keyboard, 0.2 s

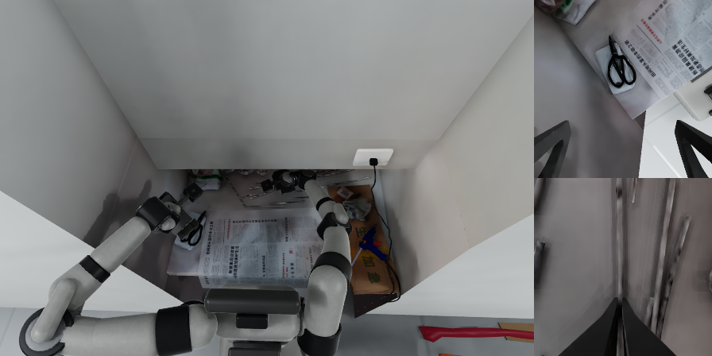R 19 1227 649, -37 92 9, -36 -23 90, 4. L -283 896 377, 1 95 31, 73 21 -66, 89. Camera 1241, -2 87 50, 100 2 0

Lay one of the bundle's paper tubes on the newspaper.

R> r4 x4
